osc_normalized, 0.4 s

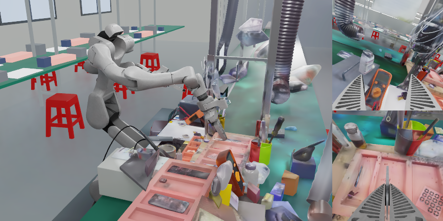R 727 -176 144, 49 6 -87, 12 -99 0, 7. L 358 275 242, 94 3 -35, 15 -94 31, 119. Camera 964 -1731 859, -32 88 -34, 94 34 0

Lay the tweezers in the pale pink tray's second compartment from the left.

[0.002, -0.001, 0.000, 0.000, 0.000, 0.000, 0.99, 0.000, 0.000, 0.000, 0.000, 0.000, 0.000, -0.98]
